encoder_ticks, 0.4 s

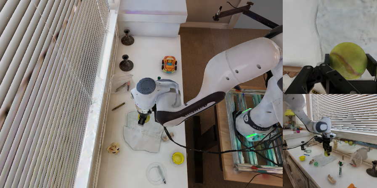R joints 3 19 2 -118 -3 138 18, 594 44 81, 1 -1 -100, 19 98 -1, 64. Camera 580 365 989, 4 -45 -89, -100 -9 0
2078,2265,2066,710,2015,3613,2253,64

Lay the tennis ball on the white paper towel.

2101,2271,2076,668,2011,3656,2287,24
